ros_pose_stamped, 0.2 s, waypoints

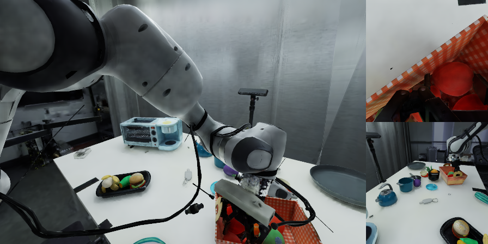R 462 -281 51, -33 12 -94, 13 99 8, 60. Camera 144 -400 515, 71 65 -29, 66 -75 -7
pose: {position: {x: 0.4623, y: -0.2809, z: 0.0508}, orientation: {x: -0.058, y: -0.982, z: -0.050, w: 0.172}}
gripper: {position: 0.0604}

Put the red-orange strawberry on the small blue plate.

pose: {position: {x: 0.4596, y: -0.2789, z: 0.0458}, orientation: {x: -0.060, y: -0.981, z: -0.055, w: 0.174}}
gripper: {position: 0.0079}
